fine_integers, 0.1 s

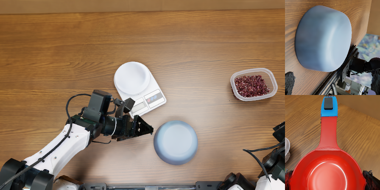R 178 -452 187, 50 -65 -57, -79 -62 1, 64. L 194 25 111, -7 -86 -51, -3 -51 86, 85. Camera 40 11 904, 34 1 -94, -1 -100 -2
17806,-45206,18664,22222,-10778,11543,6442,19430,2488,11056,21027,-751,-589,8512

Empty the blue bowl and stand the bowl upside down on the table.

18334,-41891,17124,22508,-10745,11195,2370,19213,5095,11158,21038,172,-77,8534
